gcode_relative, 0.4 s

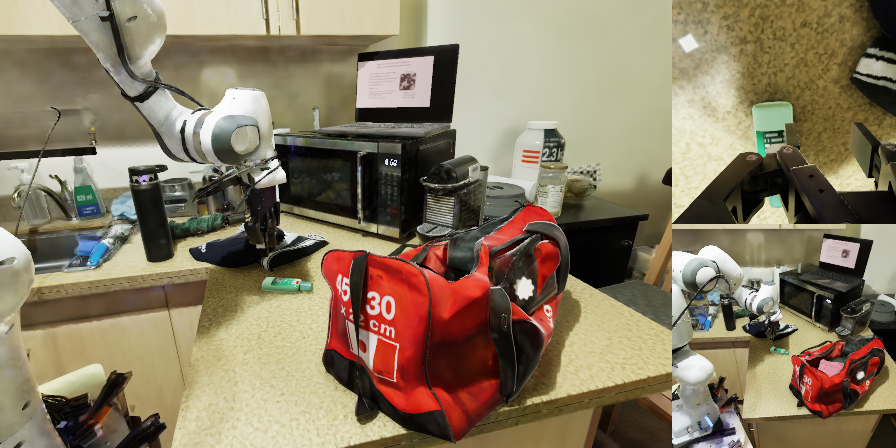R 495 193 92, 7 5 -100, 83 55 9, 42. Camera 89 -506 427, 62 70 -34, 74 -67 -3

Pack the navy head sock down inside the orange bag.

G91 G1 X-25.9 Y81.4 Z2.3 A1.9 B-3.1 C-3.2 S39.9
